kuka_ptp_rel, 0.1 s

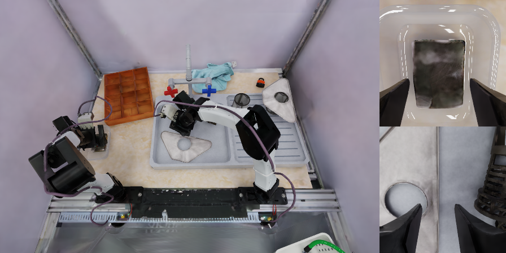R joints 47 114 83 -34 -12 -28, 294 32 65, 13 46 -88, 97 -24 2, 45. L joints 40 81 37 -17 19 29, 245 459 39, 56 4 -83, 10 -100 1, 79. Camera -128 -28 855, 49 3 -87, 1 -100 -3

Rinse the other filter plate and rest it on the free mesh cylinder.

R: PTP_REL {A1 0.01, A2 0.55, A3 -0.68, A4 0.74, A5 -0.03, A6 0.02}
R: GRIP(47.8)
L: PTP_REL {A1 0.32, A2 -2.01, A3 3.95, A4 -5.98, A5 2.37, A6 -2.68}
L: GRIP(79.7)
